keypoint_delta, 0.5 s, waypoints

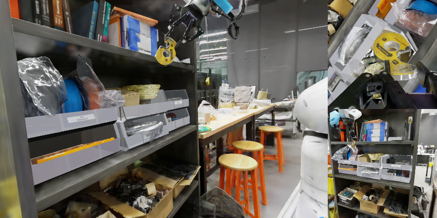R 40 -181 583, -68 72 14, -74 -66 -14, 43. Camera 624, -1 11 99, 100 5 0

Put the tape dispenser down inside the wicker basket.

R522563502457423573519488560
